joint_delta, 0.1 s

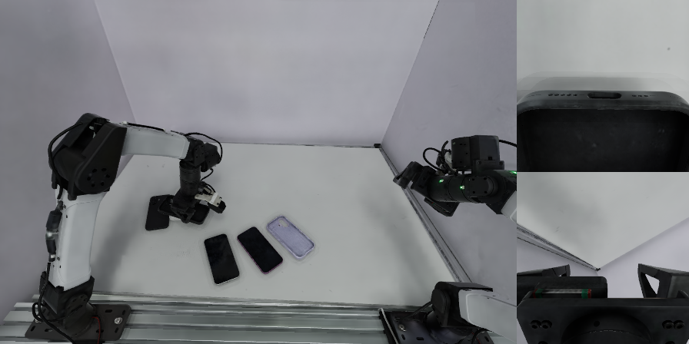R joints -1 50 43 -38 -3 32, 272 -399 202, 70 4 -71, 36 84 40, 99. L joints -31 121 86 -62 -6 70, 322 226 41, -4 15 -99, -98 20 7, 75. Camera -198 11 652, 76 0 -65, 1 -100 2

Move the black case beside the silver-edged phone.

L485399395553532578475
